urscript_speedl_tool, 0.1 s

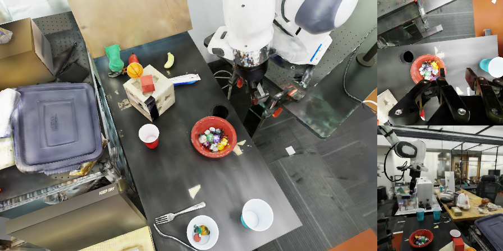R 172 565 386, 24 97 0, 28 -7 -96, 40. Camera 945, 0 89 46, 100 0 0

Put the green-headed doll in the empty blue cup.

speedl(in_tool([-0.042, -0.027, 0.060, -0.02, 0.02, 0.08]), a=5)
rq_move(138)
